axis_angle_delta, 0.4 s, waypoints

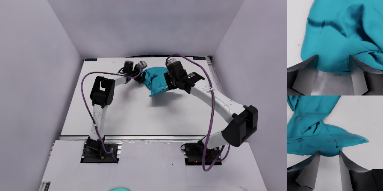R 350 -139 202, 69 5 -72, 27 -94 20, 37. L 550 54 24, 53 -66 -53, -78 -62 -1, 61. Camera -123 25 859, 51 2 -86, 0 -100 -2

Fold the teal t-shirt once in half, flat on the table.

right position: 5.7 1.8 1.9; rotation: -0.28 -0.15 0.95 4.6; gripper: 0.0
left position: -1.1 0.6 -2.7; rotation: 0.50 0.86 0.12 3.2; gripper: 6.1
